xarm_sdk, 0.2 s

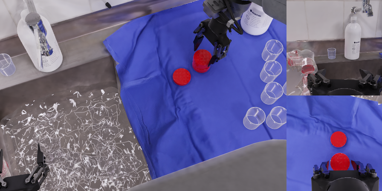R 517 -331 52, -5 20 -98, 96 26 0, 63. L 413 202 98, 95 -18 -27, -18 -98 1, 89. Camera 81 7 978, 38 -14 -92, -34 -94 0
right.set_servo_cartesian([516.7, -331.0, 52.1, 179.9, -12.1, 105.3])
right.set_gripper_position(595)
left.set_servo_cartesian([412.8, 202.0, 97.6, 177.5, -74.2, -8.0])
left.set_gripper_position(850)

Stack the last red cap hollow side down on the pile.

right.set_servo_cartesian([512.3, -316.7, 66.7, 179.9, -12.1, 105.1])
right.set_gripper_position(596)
